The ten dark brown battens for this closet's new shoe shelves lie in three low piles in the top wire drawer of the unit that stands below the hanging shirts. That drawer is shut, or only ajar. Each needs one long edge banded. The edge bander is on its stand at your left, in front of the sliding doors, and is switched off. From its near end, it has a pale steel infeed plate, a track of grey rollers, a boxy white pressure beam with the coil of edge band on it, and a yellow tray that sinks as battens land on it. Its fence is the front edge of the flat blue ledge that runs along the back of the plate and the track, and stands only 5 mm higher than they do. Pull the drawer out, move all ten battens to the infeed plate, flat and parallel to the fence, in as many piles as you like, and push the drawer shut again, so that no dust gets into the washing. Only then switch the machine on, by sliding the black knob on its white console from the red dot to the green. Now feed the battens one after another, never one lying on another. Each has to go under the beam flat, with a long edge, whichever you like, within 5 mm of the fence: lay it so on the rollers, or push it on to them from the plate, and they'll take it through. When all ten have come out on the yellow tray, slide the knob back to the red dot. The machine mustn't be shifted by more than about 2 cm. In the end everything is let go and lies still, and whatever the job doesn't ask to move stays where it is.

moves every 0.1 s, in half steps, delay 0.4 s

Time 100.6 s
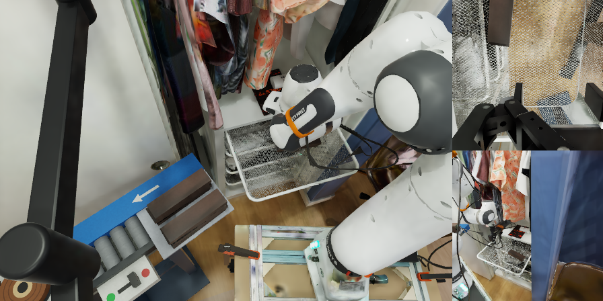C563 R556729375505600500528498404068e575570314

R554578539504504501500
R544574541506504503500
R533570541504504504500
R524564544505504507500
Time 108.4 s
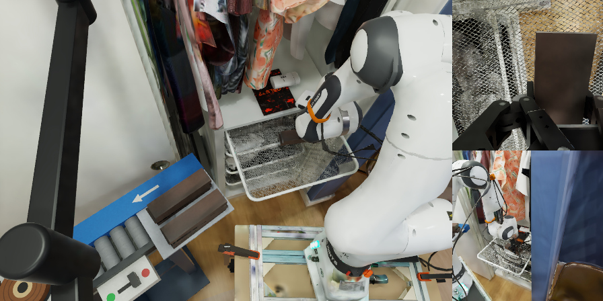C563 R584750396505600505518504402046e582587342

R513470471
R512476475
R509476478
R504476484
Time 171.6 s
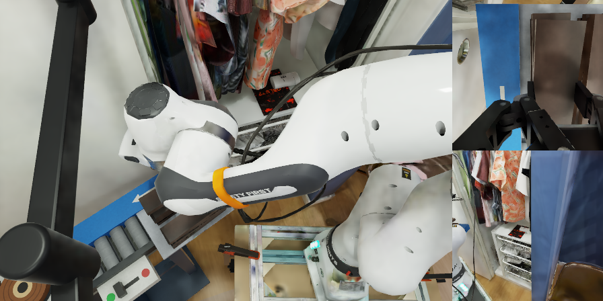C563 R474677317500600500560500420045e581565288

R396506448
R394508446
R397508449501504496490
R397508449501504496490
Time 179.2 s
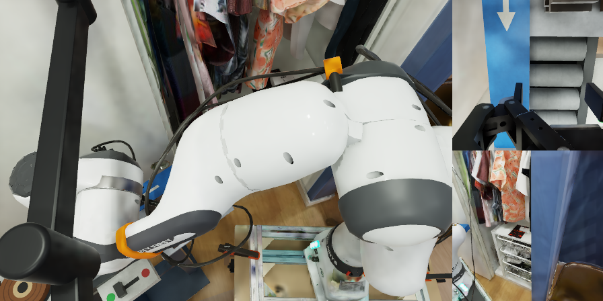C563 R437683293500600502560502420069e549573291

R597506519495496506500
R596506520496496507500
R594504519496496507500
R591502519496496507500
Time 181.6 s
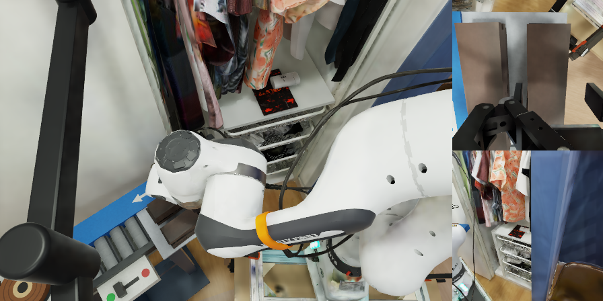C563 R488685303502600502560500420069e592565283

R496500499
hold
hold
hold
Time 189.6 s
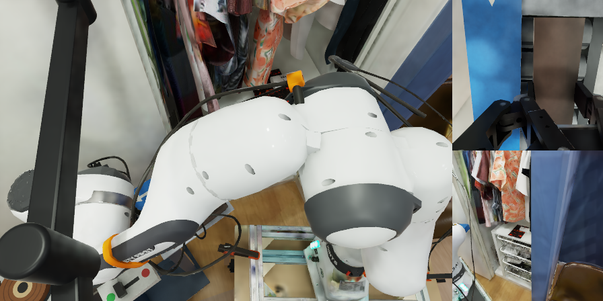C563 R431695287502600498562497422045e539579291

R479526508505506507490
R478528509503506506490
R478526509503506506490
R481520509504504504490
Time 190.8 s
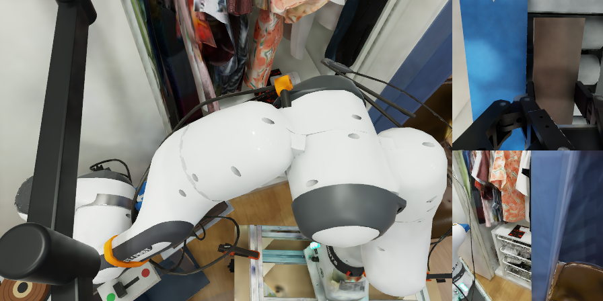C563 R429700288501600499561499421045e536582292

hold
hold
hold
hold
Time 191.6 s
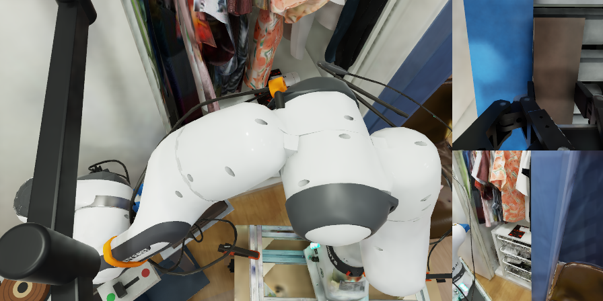C563 R427702288500600500560500420045e534583292

hold
hold
hold
hold
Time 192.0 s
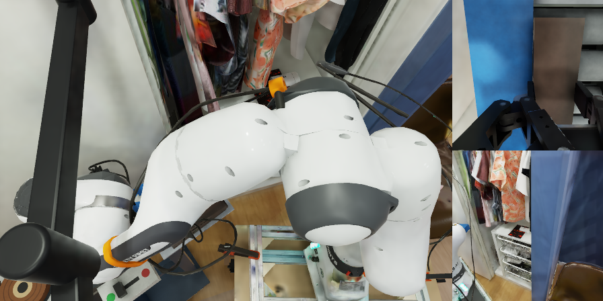C563 R427702288500600500560500420045e534583292

hold
R503500500500500500523
R503498500500500500523
R503498500500500500523
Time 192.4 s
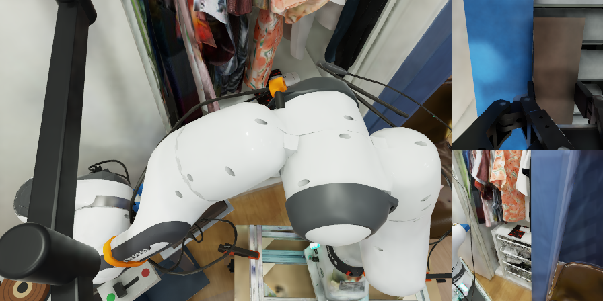C563 R427702288500600500560500420045e534583292

R503500500500500500516
R503500500500500500507
R506502500
R506502500
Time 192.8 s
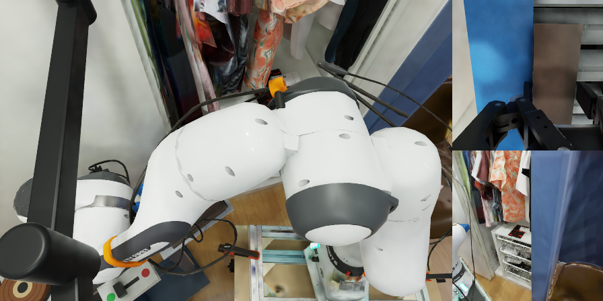C563 R427701288500600500560500420061e534583292

R506502500
hold
hold
hold
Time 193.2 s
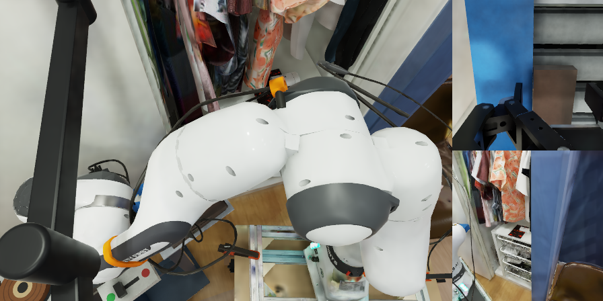C563 R427701288500600500560500420069e535582292

hold
hold
hold
R499478499
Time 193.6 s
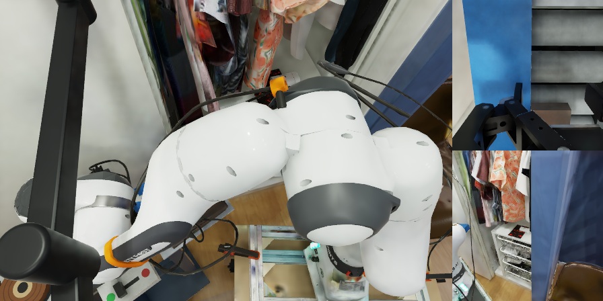C563 R428701288500600500560500420069e535582292

R500456497
R514432505
R532416513
R555410526
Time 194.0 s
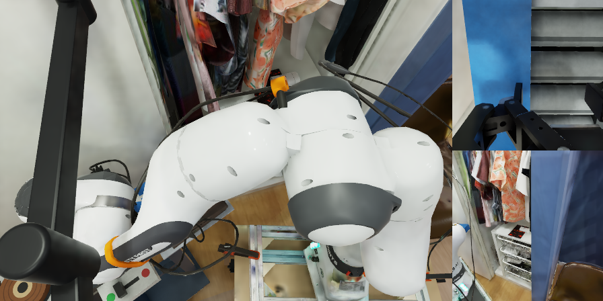C563 R428701288500600500560500420069e536581292

R574412535
R588434540496496496500
R597454543496494496500
R596474540496494496500
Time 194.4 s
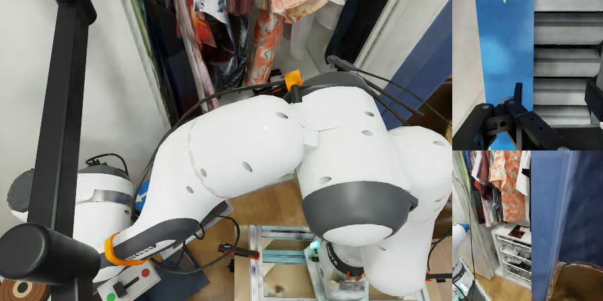C563 R429691290498600502559502420069e541578292

R596490540496494496500
R595500541496496499500
R589504542496496499500
R587504545496496502500
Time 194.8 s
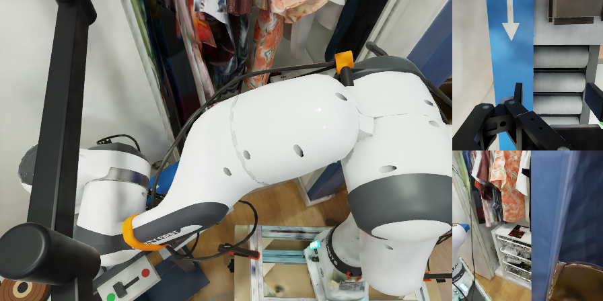C563 R440682298499600502559502419069e552572292

R584504545494496503500
R580504543494494503500
R555500529496494504500
R548500525495496506500
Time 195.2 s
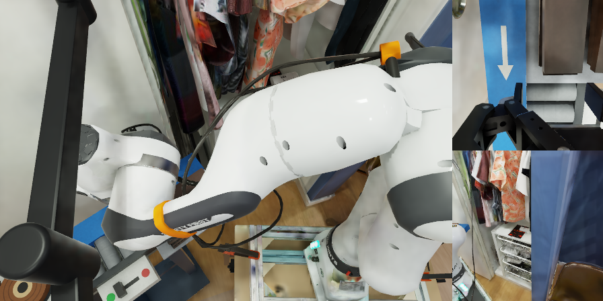C563 R454683305502600503559501420069e562568291

R540498521495496506500
R538500521496496504500
R529498519496496504500
R522498515496496504500
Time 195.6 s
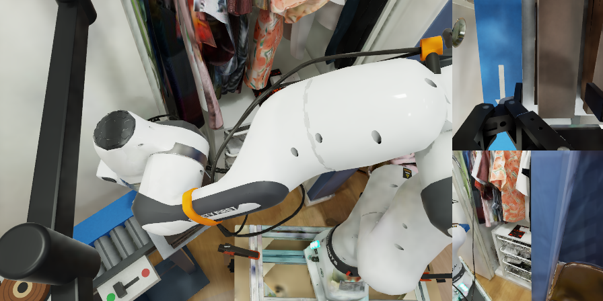C563 R464684311502600502560501420069e569566290

R518498513496496504500
R513498512494496503500
R512498511494496503500
R509498511495496506500
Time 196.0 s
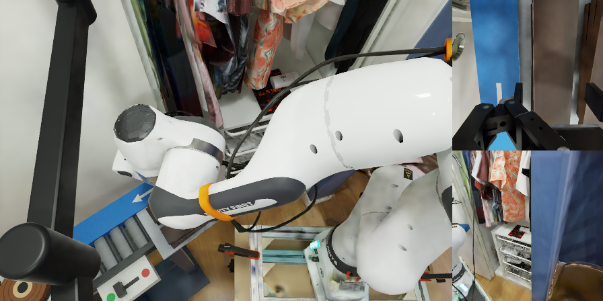C563 R471684315502600502560501420069e574565289

R507496510495496506500
R507496510496496504500
R505496507496496504500
R499496504496496504500
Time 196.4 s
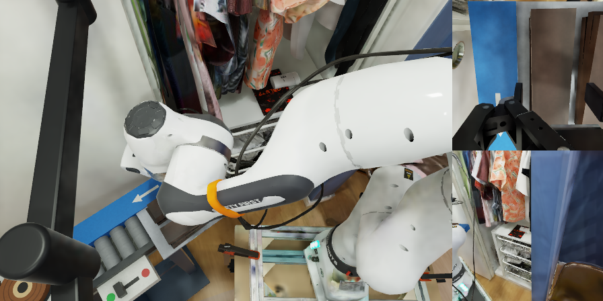C563 R474685317502600502560501420069e577565288

R494496500496496504500
R492496500494496503500
R490496502494496503500
R490496502494496503500
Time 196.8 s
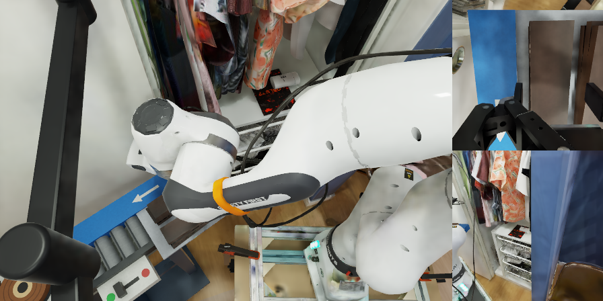C563 R477685318502600502560501420069e579565288

R492496500
R493496499
R494496497
R494498497
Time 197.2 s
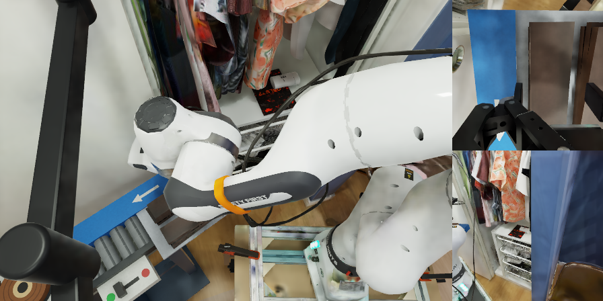C563 R476685318501600501561500421069e579565288

R494498497
hold
hold
hold
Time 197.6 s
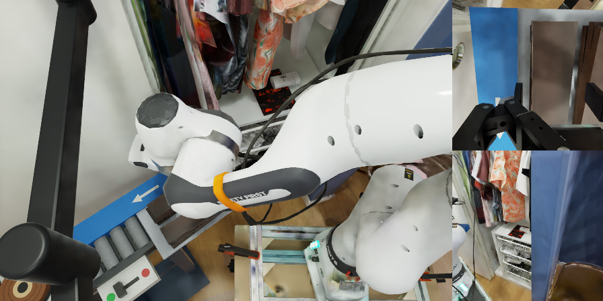C563 R476684318500600500561500421069e579565288

hold
hold
hold
hold
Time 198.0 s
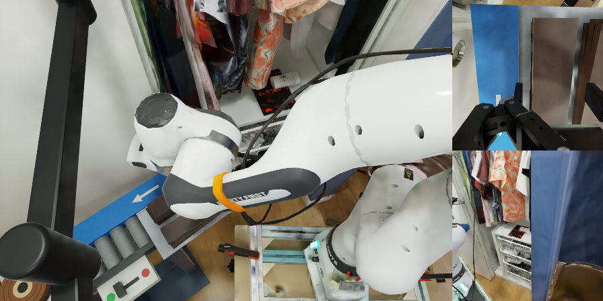C563 R475684318499600500562500421069e579565288

hold
hold
R501520499
R501534499
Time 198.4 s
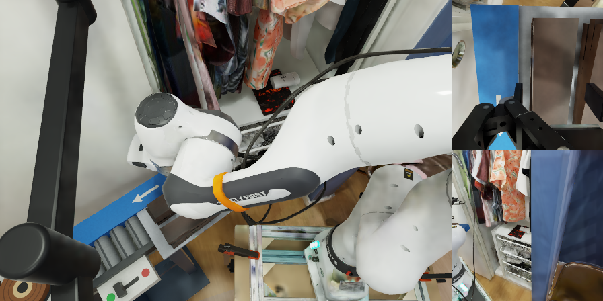C563 R475684318499600500562500421069e579565288

R501534499
R499526501
R497516500
R497508503
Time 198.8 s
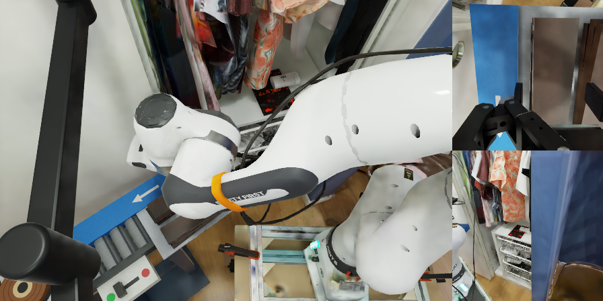C563 R476685318500600500562499421069e578565288

R497502503
hold
hold
R500502500503500503460
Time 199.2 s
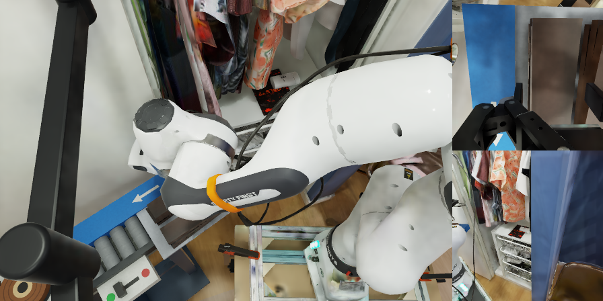C563 R476689318502600499562498421069e575565289

R503502500503500503460
R506502500501500501460
R506502500501500501460
R506500500503500500460
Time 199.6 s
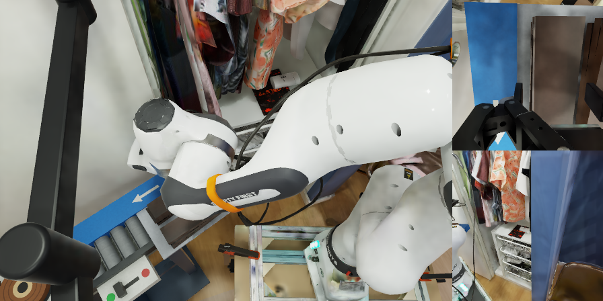C563 R475689318501600499562499421065e575565289

R506500500503500500460
R506500500503500500460
R506500500
R506500500
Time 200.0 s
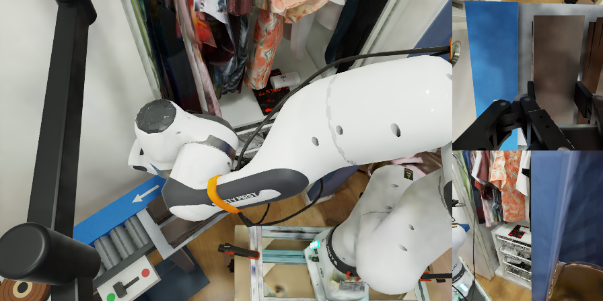C563 R475689318500600499562499421045e576565289

R506500500
hold
hold
hold
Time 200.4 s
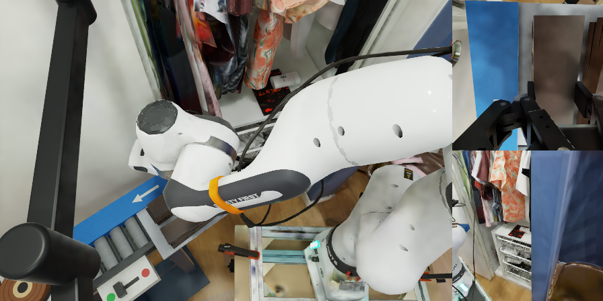C563 R475689318500600500562500422045e576565289

hold
hold
R500484500
R500470500
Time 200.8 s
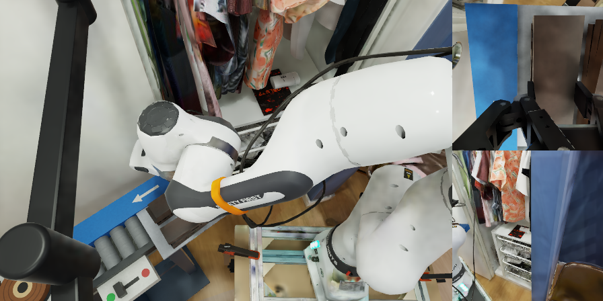C563 R476689318500600501562501421045e576565289

R500456500
R500442500
R497448500
R494458500
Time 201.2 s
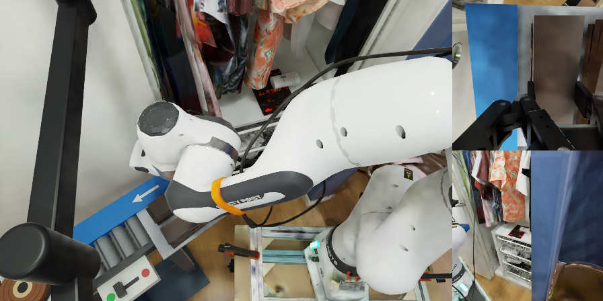C563 R476689318500600501562501421045e577565289

R493472499
R493482499
R492486500
R492486500
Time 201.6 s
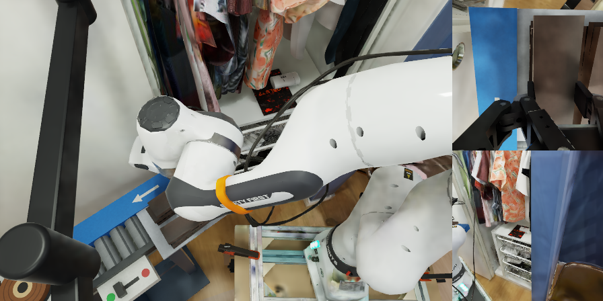C563 R476684318499600501562501421045e580565288

R490486499
R492490500
R493496499
R496502499
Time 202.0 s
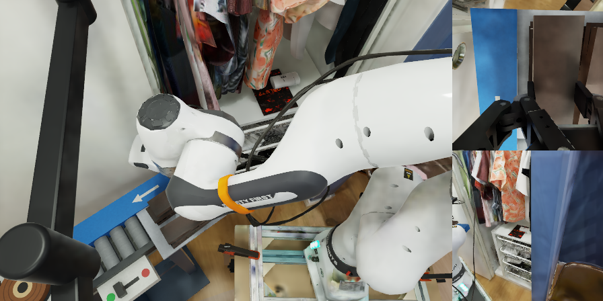C563 R477683318500600501562501421045e581565287

R497504497
R499506499
R499504499
hold
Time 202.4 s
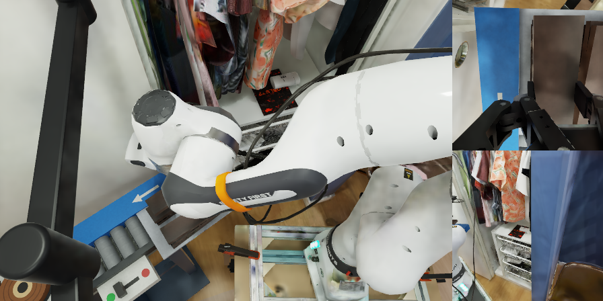C563 R476681318500600501562501421045e581565287

hold
hold
hold
hold
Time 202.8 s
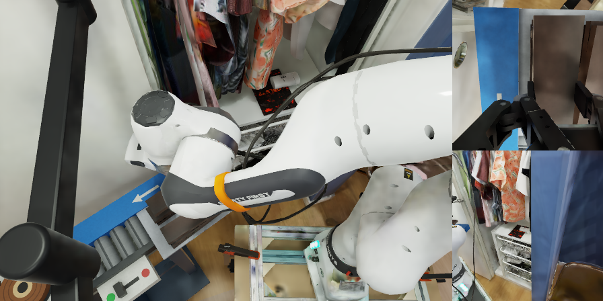C563 R476682318501600501562500421045e580565288

hold
hold
hold
R480500487
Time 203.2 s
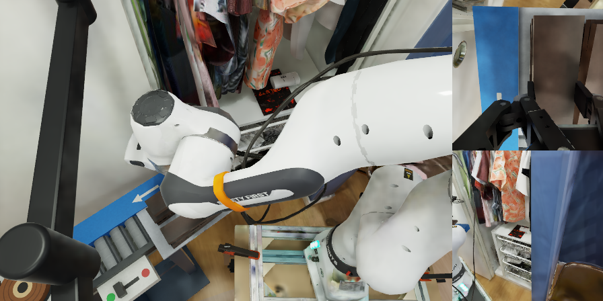C563 R476681318500600501561500421045e580565288

R459500473
R436500457
R420504448
R414506446499506499490
